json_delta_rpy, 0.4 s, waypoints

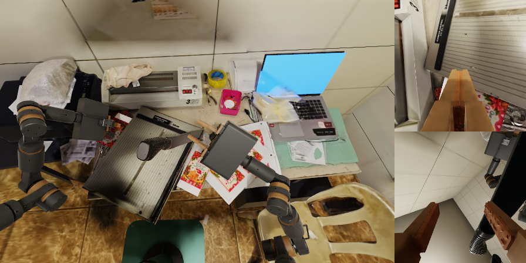R 389 -207 352, 46 84 29, -58 53 -62, 43. L 533 117 153, 30 -52 -80, -90 14 -42, 0. Camera 137 -203 793, 49 -1 -87, -2 -100 0

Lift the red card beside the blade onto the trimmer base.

{"right": {"position": {"x": -0.6, "y": -14.0, "z": -150.2}, "rotation": {"roll": -9.9, "pitch": -5.1, "yaw": -19.2}}}
